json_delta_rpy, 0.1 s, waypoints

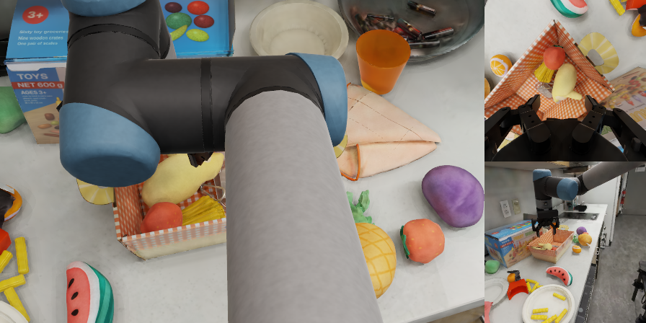R 626 -48 142, 12 -12 -99, 76 65 1, 76. Camera 154 1 775, 55 -16 -82, -29 -96 0

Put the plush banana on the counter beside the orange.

{"arm": {"position": {"x": 1.4, "y": 5.4, "z": -5.9}, "rotation": {"roll": 0.1, "pitch": 0.1, "yaw": -0.3}}}
